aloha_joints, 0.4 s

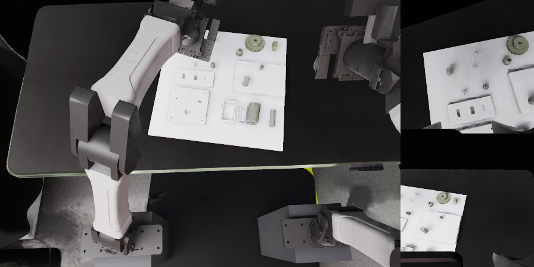R joints 0 73 72 -40 0 -1, 341 -252 236, 75 0 -66, 1 -100 1, 74. L joints -23 119 107 -45 -3 -1, 460 64 131, 52 -17 -84, -35 -93 -3, 74. Camera -8 54 786, 35 -1 -94, -4 -100 0
[-0.403, 2.077, 1.868, -0.787, -0.046, -0.015, 1.00, -0.005, 1.276, 1.256, -0.706, -0.002, -0.019, 1.00]

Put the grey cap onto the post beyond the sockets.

[-0.453, 2.327, 2.145, -0.903, -0.019, 0.007, 1.00, -0.005, 1.275, 1.256, -0.706, -0.002, -0.019, 1.00]
